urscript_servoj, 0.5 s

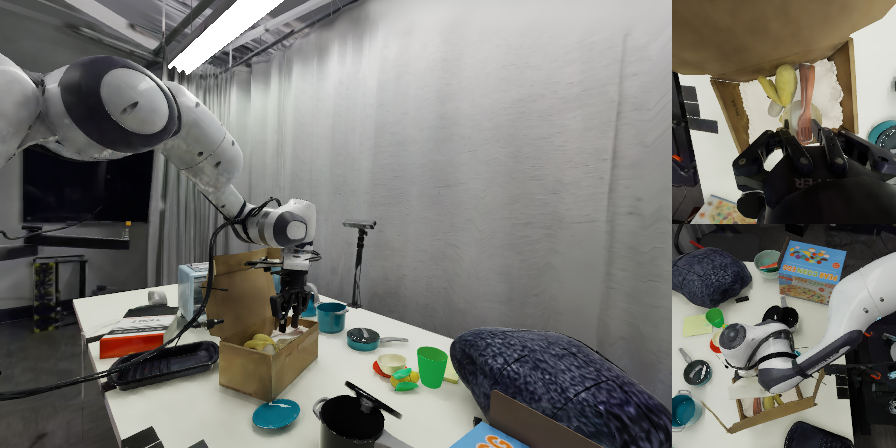R joints 19 31 -3 -94 5 121 96, 636 191 126, -8 3 -100, 99 13 -8, 43. Camera 182 -407 444, 72 69 -4, 69 -72 4
servoj([0.3279, 0.5371, -0.0610, -1.6452, 0.0809, 2.1116, 1.6760])
rq_move(130)

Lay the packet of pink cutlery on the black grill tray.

servoj([0.3451, 0.5686, -0.0777, -1.6029, 0.0644, 2.0968, 1.7038])
rq_move(129)
